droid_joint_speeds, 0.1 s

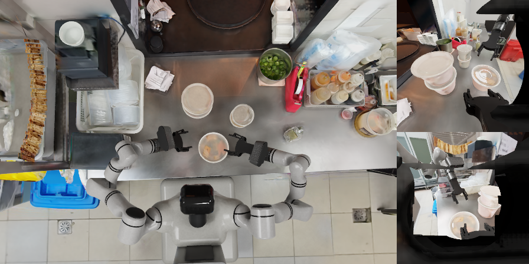R joints 0 93 -68 -113 -84 -93 126, 280 -153 147, 30 75 -58, 93 -36 2, 62. L joints -28 -94 92 112 101 85 -149, 303 36 125, 15 -70 -70, -98 -21 0, 62. Camera 201 -3 1537, 10 -1 -100, -4 -100 1

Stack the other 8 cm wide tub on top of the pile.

[-0.52, 0.24, 0.05, 0.01, 0.09, -0.06, -0.50, 0.00, 0.39, -0.17, 0.12, 0.25, 0.07, -0.14, 0.22, 0.00]
